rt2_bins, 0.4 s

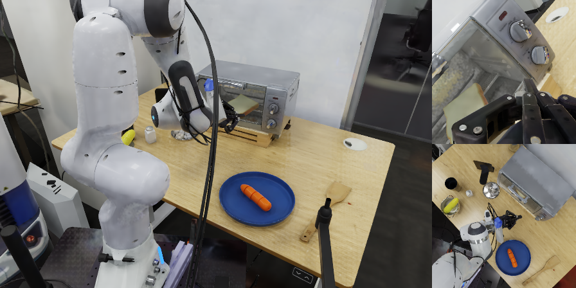R 534 -250 162, 58 -77 -27, -72 -34 -60, 0. Camera -505 -272 736, 82 9 -56, 11 -99 0

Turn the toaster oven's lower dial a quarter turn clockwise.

0 121 96 114 108 130 136 254
